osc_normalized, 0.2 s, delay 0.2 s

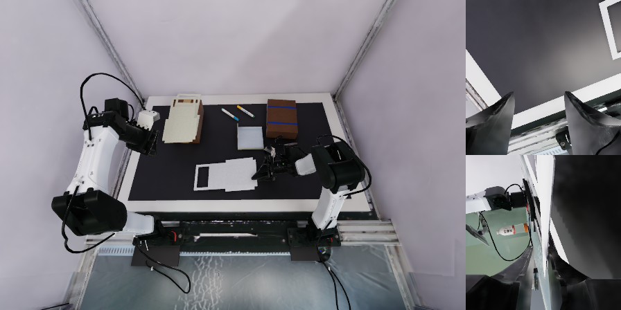R 240 -89 54, -1 97 -24, 4 -24 -97, 14. L 294 337 204, 36 -18 -91, -41 -91 1, 49. Camera -101 -15 855, 49 3 -87, 1 -100 -3

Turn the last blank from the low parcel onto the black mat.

[0.001, -0.003, -0.045, -0.239, -0.003, 0.008, 0.44, 0.001, -0.249, -0.033, 0.094, 0.047, -0.221, -0.36]
